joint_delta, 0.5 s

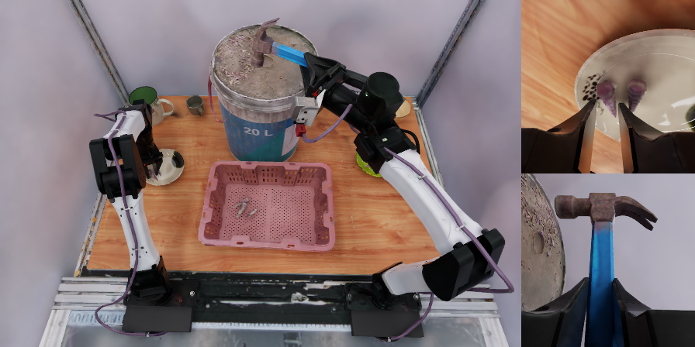R joints 26 79 80 7 -26 -82, 391 -71 485, 61 78 13, -1 -16 99, 25. L joints 11 132 104 -63 -13 -23, 390 407 25, -7 23 -97, 56 -80 -22, 25. Camera -175 5 968, 51 3 -86, 2 -100 -2

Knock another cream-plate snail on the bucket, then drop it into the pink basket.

R500500500500500500475 L511525541508503505499
